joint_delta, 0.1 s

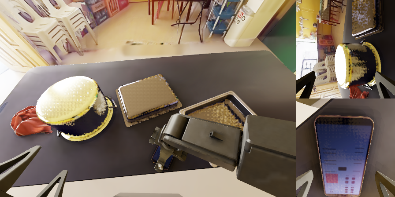R joints -61 16 99 -71 23 66 0, 421 -96 34, 1 0 -100, 48 88 0, 98. L joints 52 -62 -104 134 -21 23 -66, 336 194 284, 91 -16 -39, -41 -16 -90, 94. Camera 322 -28 564, 55 3 -84, 0 -100 -3

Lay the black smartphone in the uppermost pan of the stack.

R509494506518507490493501 L500500500500500500500501
